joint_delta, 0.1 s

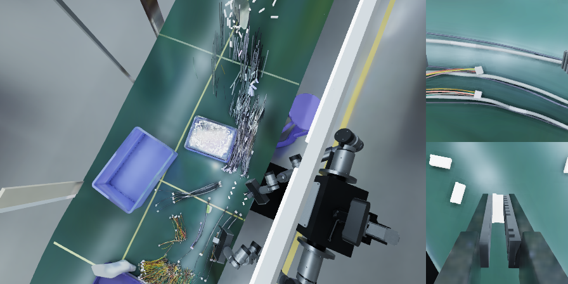R joints 120 -120 -120 -80 0 97 -17, 296 97 59, 23 35 -91, 83 -56 0, 8. L joints -110 -85 107 -132 -7 134 -23, 392 401 124, 28 2 -96, 2 -100 -1, 92. Camera 573 20 1331, 6 -13 -99, -92 -39 0

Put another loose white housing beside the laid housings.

R435521454472488467523492
